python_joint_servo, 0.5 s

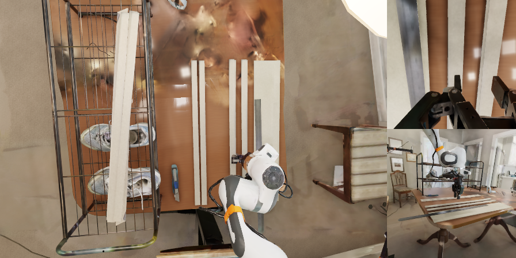R joints 10 30 -16 -120 13 149 -16, 579 -71 64, 0 -2 -100, -1 100 -2, 45. Camera 792 244 1122, -9 -9 -99, 0 -100 9
arm.servo_j([0.178, 0.522, -0.287, -2.089, 0.221, 2.593, -0.284])
arm.gripper.move(0.045)

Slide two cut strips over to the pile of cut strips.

arm.servo_j([0.091, 0.570, -0.245, -2.116, 0.275, 2.665, -0.392])
arm.gripper.move(0.046)
